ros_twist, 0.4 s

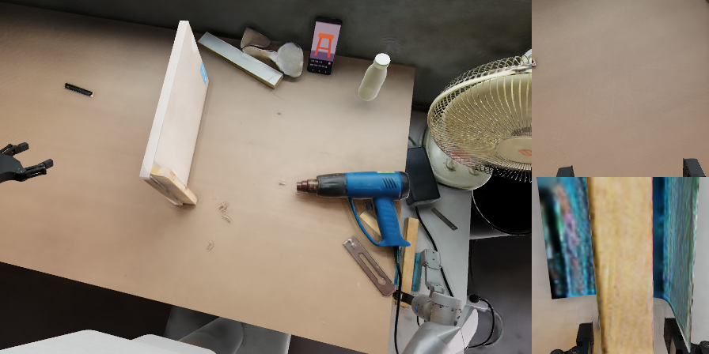R 256 -521 23, 13 -1 -99, -2 -100 1, 49. L 364 446 364, 76 -27 -59, -34 -94 -1, 72. Camera 205 -160 1057, 30 10 -95, 21 -98 -4

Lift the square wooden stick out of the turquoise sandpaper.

right_twist: {linear: {x: 0.000, y: 0.001, z: 0.000}, angular: {x: 0.00, y: 0.00, z: 0.00}}
right_gripper: {position: 0.000}
left_twist: {linear: {x: 0.000, y: 0.000, z: 0.000}, angular: {x: 0.00, y: 0.00, z: 0.00}}
left_gripper: {position: 0.072}
